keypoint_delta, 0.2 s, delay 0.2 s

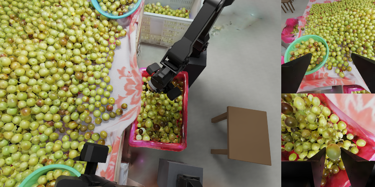R 88 734 281, -20 97 -14, -59 -1 81, 28. L -173 458 -68, -76 64 14, 18 0 98, 86. Camera 735, 0 94 33, 100 0 0

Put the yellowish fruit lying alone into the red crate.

R511560496496499503503499497 L500500500501500504499500496
